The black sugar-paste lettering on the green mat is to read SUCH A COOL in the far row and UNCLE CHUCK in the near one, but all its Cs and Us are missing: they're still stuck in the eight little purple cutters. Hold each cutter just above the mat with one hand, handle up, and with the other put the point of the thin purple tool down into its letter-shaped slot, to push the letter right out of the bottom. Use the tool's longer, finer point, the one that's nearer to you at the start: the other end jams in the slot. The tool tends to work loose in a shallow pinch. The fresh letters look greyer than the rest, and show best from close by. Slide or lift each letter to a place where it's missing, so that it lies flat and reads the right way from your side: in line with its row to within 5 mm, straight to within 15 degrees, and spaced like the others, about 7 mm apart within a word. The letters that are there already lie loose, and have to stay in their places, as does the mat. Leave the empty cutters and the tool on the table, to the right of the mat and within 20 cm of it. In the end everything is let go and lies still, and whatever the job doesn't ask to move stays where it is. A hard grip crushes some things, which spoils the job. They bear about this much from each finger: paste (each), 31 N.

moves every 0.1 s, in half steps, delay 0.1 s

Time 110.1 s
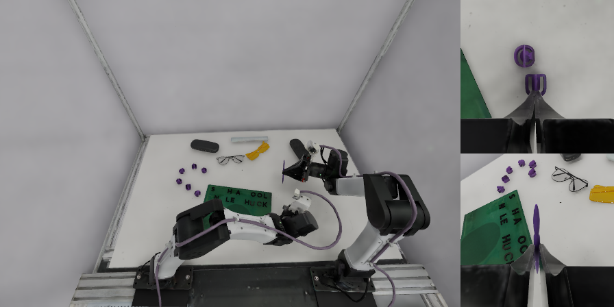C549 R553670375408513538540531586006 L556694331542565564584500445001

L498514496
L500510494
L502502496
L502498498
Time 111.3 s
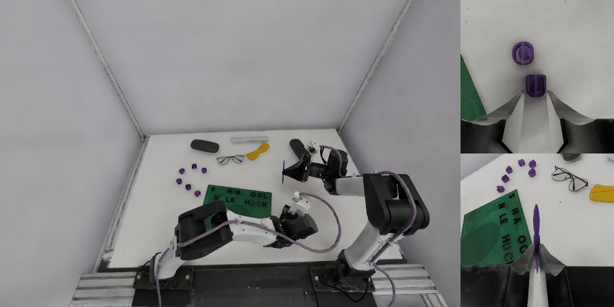C549 R553671375408513538540531586006 L555696330541565564584500446030

hold
hold
hold
L498484500498500502508
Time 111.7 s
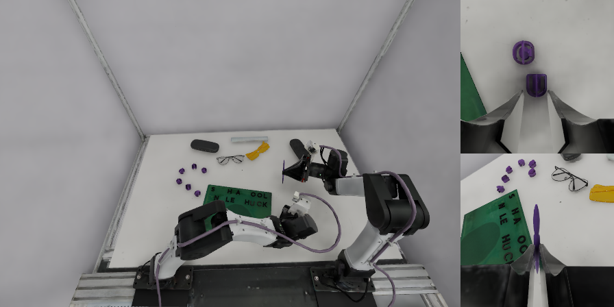C549 R553671375408513538540531586006 L555696330541565564584501446031

L494472500498500504508
L508448500500504498506
L522426501500506492500
L497424512503510488500
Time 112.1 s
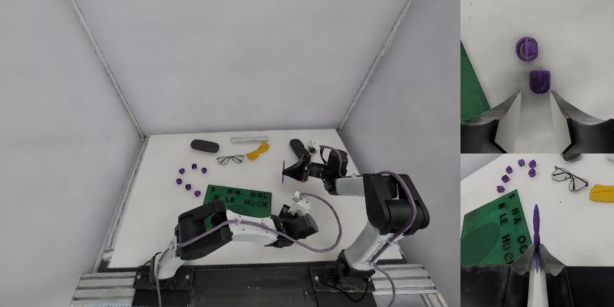C549 R553671375408513538540531586006 L554695330538567564584503446037

L467426522503514486500
L434440529501516488500
L418458534501516490500
L422470536500516492500
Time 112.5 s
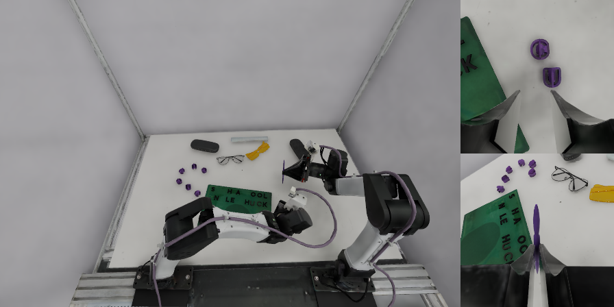C549 R553671375408513538540531586006 L548689333541566563582503443037

L453480520500516492500
L455482514500518492500
L451480515501520490500
L431482518501520490500
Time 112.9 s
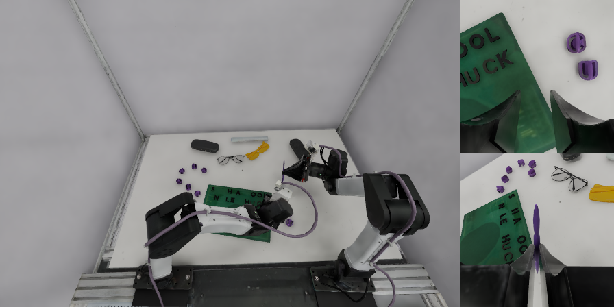C549 R553671375408513538540531586006 L537689337542567561580504441037

L449476519501516490500
L453474520503516488500
L455478518503520488500
L433488516500522492500
